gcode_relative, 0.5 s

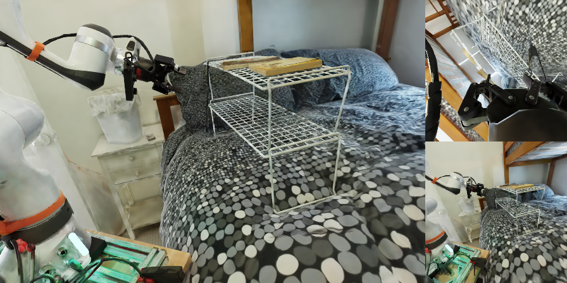R 487 -154 324, 33 -84 -43, 40 54 -75, 88. Camera -215 -561 475, 82 39 -43, 37 -92 -13

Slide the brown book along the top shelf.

G91 G1 X-0.7 Y-63.1 Z72.0 A13.0 B-2.7 C-7.2 S87.8
